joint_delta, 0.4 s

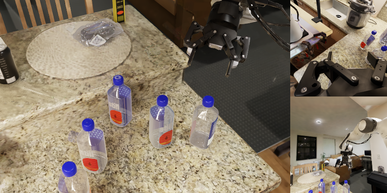R joints -9 16 -10 -107 32 74 21, 439 1 304, -49 67 -56, 75 65 13, 87. Camera 23 421 741, 64 -38 -67, -51 -86 0

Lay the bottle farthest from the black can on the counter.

R344853497843624265573501
